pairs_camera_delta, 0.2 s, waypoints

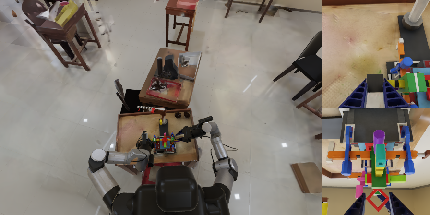R 123 235 1183, -69 38 62, 4 87 -49, 32. L -106 257 1205, 3 -29 96, 100 -4 -4, 21. Camera 1338, -2 -50 -87

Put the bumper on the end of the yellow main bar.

R: position x=+0 y=+0 z=+0 | L: position x=+0 y=+0 z=+0 grip=-21
